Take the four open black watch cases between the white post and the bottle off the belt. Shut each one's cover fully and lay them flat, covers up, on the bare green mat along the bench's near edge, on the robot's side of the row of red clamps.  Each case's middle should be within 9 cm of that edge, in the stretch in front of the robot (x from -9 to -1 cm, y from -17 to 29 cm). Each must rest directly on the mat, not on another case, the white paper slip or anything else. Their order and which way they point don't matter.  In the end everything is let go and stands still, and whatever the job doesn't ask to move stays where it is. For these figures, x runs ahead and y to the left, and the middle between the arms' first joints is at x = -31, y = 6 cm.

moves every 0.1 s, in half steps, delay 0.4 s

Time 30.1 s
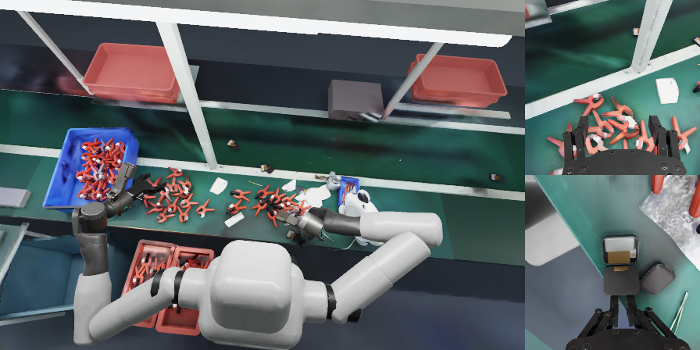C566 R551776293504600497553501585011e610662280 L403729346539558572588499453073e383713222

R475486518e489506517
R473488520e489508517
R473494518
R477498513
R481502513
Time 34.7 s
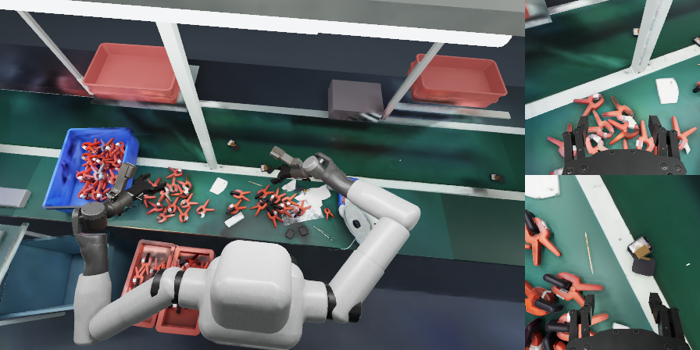C566 R521760366449581528550501587066e601671293 L403729346539558572588499453073e383713222

R490516527507498510500e493536508
R489516523505498510500
R491512521504498508500
R493510516502498506500
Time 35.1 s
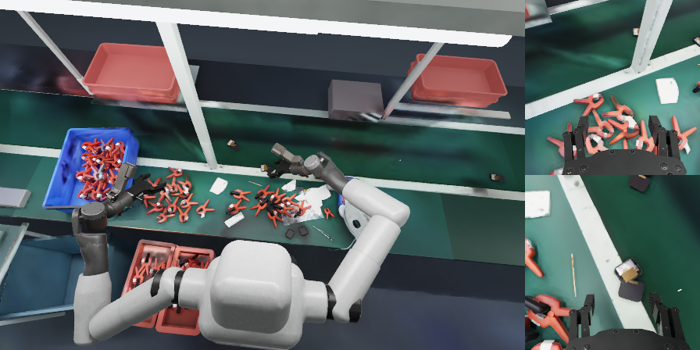C566 R518764375440573532547500588066e598678296 L403729346539558572588499453073e383713222

R495508512502498504500
R495508512504500504500
R493508512502500506500
R493508512502498506500
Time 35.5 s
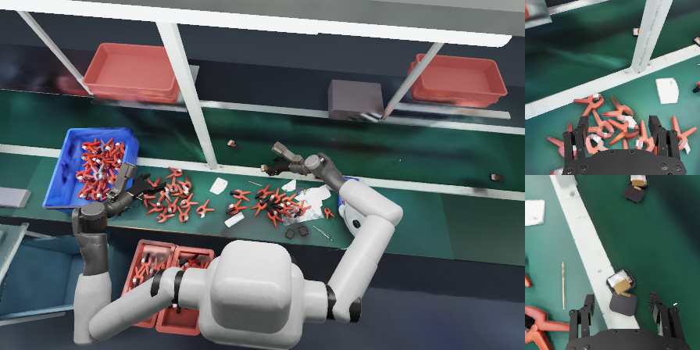C566 R516767379435568534546500589066e597684298 L403729346539558572588499453073e383713222

R496504508
R498504502
hold
hold
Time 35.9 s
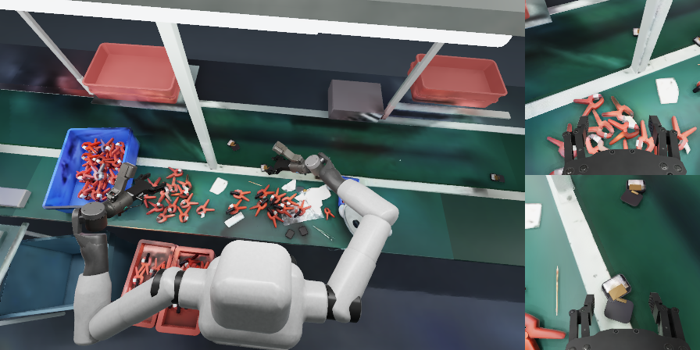C566 R515768382432565534546500589066e595686299 L403729346539558572588499453073e383713222

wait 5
R500528502
R500556502500502500500
R502558496
R502544496
R510522501500500500494
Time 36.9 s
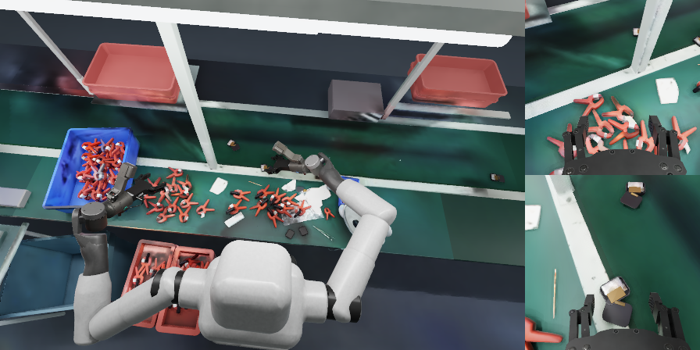C566 R514770383432564535545500589066e594688299 L403729346539558572588499453073e383713222

R518510501500500498494
R516504501500502498464
R510502501500502500467
R504500500500500500479
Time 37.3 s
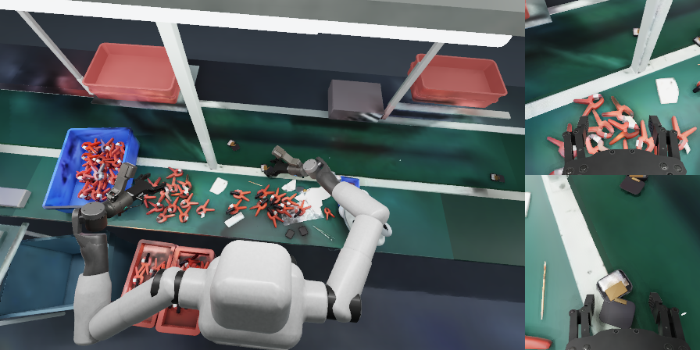C566 R514778383432564535546500589065e592693300 L403729346539558572588499453073e383713222

R504500500500500500490
R504500500500500500491
R504502500500500500491
R504488500
